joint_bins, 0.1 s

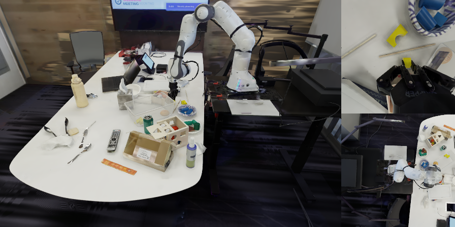R joints -13 48 8 -129 25 175 -6, 474 -32 31, 0 15 -99, 45 88 14, 26. Camera 416 1377 838, 5 -83 -55, -100 -5 0

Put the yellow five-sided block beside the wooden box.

122 128 133 126 129 130 121 14
